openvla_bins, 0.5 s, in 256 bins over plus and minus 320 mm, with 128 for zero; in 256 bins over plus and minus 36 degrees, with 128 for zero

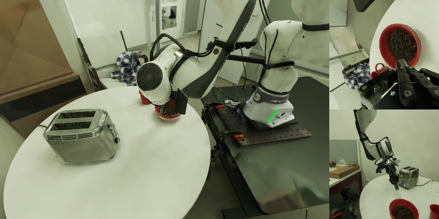R 7 -34 686, 14 14 98, -19 97 -11, 0. Camera 584, 0 -75 -66

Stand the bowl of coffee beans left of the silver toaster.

128 130 130 100 124 132 86
